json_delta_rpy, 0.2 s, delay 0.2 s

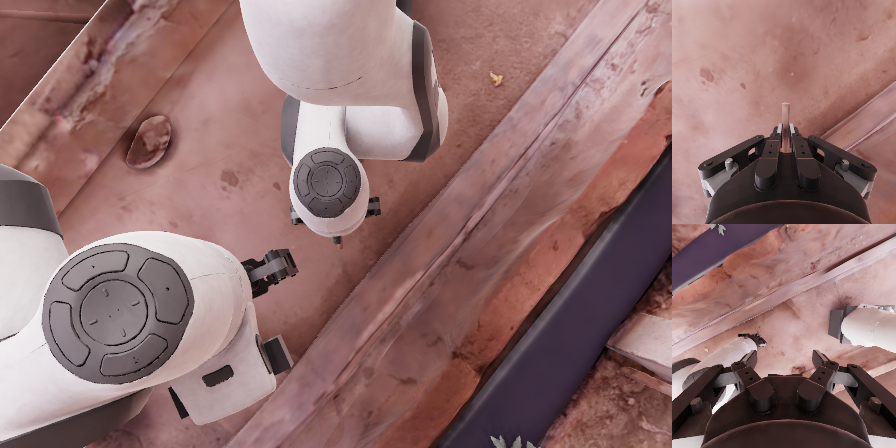R 161 -86 313, -1 1 -100, -49 -87 0, 85. L 183 64 -17, 3 1 -100, 74 67 3, 9. Camera 244 -14 961, -6 7 -100, 81 58 -1

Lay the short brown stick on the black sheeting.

{"left": {"position": {"x": 19.6, "y": -1.6, "z": 22.5}, "rotation": {"roll": -0.4, "pitch": 0.2, "yaw": 8.3}, "grip": 0.00}}
